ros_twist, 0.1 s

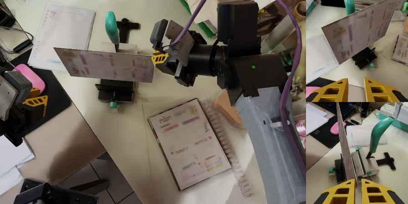R 375 44 240, 10 84 -53, 99 -8 7, 3. L 231 251 254, 72 -37 -58, -45 -89 1, 14. Camera 156 4 758, 23 5 -97, 23 -97 0

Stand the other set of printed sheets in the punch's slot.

right_twist: {linear: {x: 0.000, y: 0.000, z: 0.000}, angular: {x: 0.00, y: 0.00, z: 0.00}}
right_gripper: {position: 0.000}
left_twist: {linear: {x: 0.000, y: 0.000, z: 0.000}, angular: {x: 0.00, y: 0.00, z: 0.00}}
left_gripper: {position: 0.014}
